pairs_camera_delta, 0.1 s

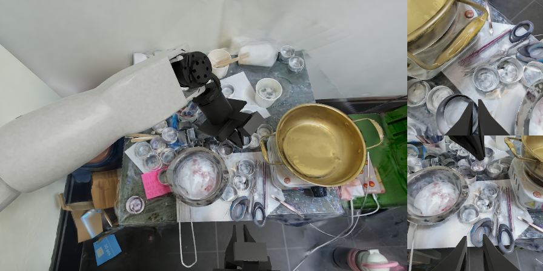R 69 183 444, 3 -58 82, 100 0 -4, 16. L 83 18 547, 52 67 54, -66 71 -25, 5. Camera 600, -4 -38 -93

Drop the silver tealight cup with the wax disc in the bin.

R: position x=+2 y=-2 z=-1 rotation rx=-0.2 ry=+0.1 rz=-0.1 grip=+1 | L: position x=-1 y=+0 z=+0 rotation rx=-0.3 ry=-0.2 rz=-0.3 grip=-5
